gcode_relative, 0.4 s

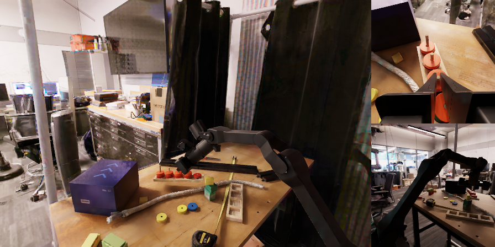R 577 -121 94, 68 19 -71, 18 -98 -10, 4. Camera 158 447 480, 54 -80 -25, -83 -56 -1

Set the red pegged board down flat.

G91 G1 X0.0 Y0.2 Z8.7 A0.0 B0.0 C0.0 S0.0
